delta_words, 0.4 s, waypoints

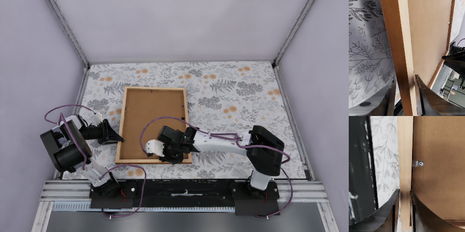R -29 894 275, -44 90 -8, -4 7 100, 15. L -275 890 378, 76 58 30, 61 -79 -1, 27. Camera 959, -2 87 49, 100 2 0

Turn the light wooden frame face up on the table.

R right 9 down 19 near 3 tipaway 3 ccw 1 open 15 L right 9 up 13 near 5 tipnear 2 ccw 2 tipright 3 close 27
